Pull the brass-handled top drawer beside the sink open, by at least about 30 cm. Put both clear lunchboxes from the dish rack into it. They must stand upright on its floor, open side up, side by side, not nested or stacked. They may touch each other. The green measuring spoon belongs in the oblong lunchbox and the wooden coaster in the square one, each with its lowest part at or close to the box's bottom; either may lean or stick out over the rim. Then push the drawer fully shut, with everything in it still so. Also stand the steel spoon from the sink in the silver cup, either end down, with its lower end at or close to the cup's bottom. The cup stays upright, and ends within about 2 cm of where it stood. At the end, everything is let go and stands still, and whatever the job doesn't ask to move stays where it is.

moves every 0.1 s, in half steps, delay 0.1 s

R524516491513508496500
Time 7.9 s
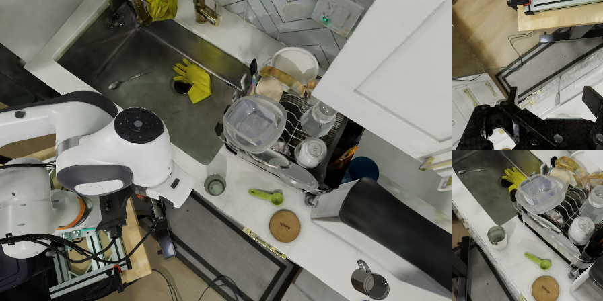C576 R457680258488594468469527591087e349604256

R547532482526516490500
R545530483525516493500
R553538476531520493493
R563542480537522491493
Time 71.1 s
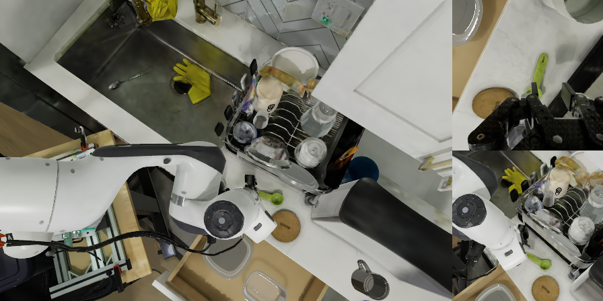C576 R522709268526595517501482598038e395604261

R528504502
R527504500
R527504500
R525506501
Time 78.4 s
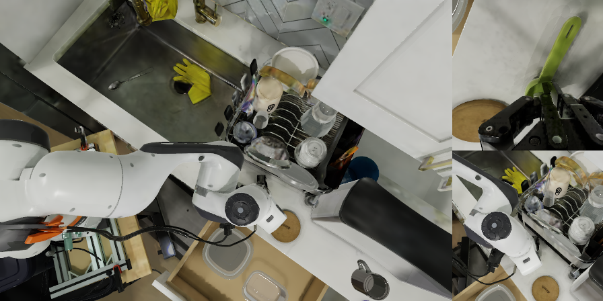C576 R532729271528595516501483599010e412612265

R489508499501500502512
R489506499
R491506496
R491506496
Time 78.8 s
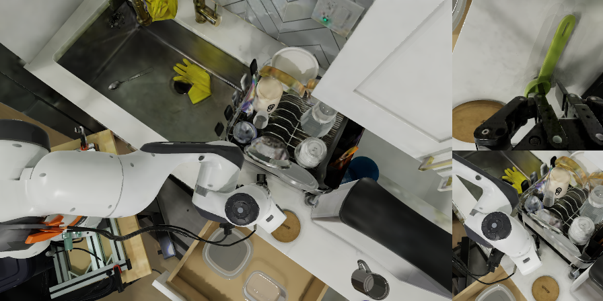C576 R532729271528595516501483599022e411611265

R491506496
R491506496
R489506497
R491506496
R491506496
R474472497495508504500
R459438495491516505500
R437422500483530507509
R422408504478540504509
R411402509478546502515
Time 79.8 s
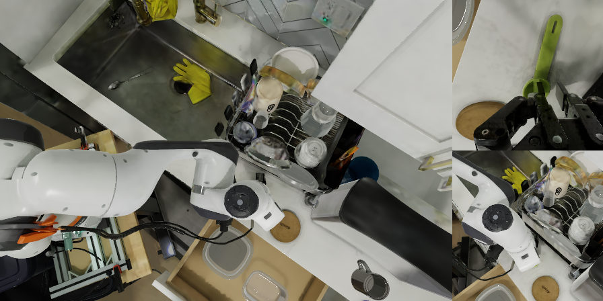C576 R528725271525597506511491599031e407609265

R405406509477550500507
R427426500485536498506
R452446493491522496500
R475462486495512497500
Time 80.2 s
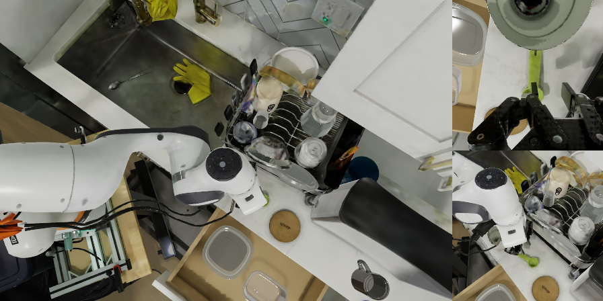C576 R518717274523597494529499596038e397605264

R487474483495508497500
R494476485495508497500
R495474489494506495500
R494474493497506497500
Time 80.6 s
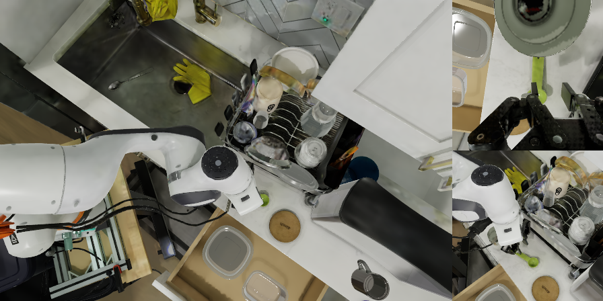C576 R517716272523597492531500595038e395604263

R493478498
R492484500
R494494500
hold
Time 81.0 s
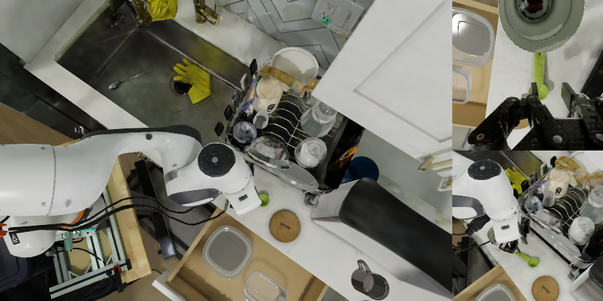C576 R516713272524597491533500595038e393604263

R500506500
R504506499
R506504500
R506502500
